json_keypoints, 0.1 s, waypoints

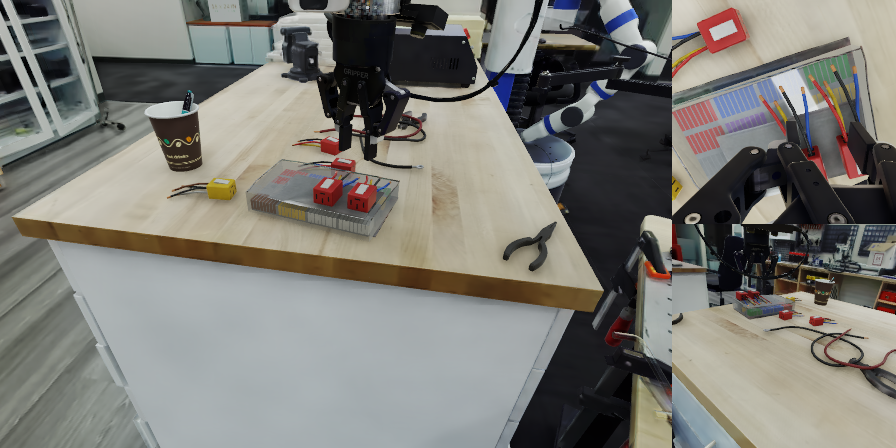R 551 186 99, 2 -1 -100, -99 12 -2, 42. Camera 279 625 312, 48 -68 -56, -82 -58 0
{"arm": {"points": [548.5, 187.2, 219.4, 581.5, 182.8, 100.1, 520.4, 190.2, 98.8]}}

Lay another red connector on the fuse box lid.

{"arm": {"points": [575.1, 166.3, 215.0, 601.6, 150.5, 95.1, 550.4, 183.2, 94.9]}}
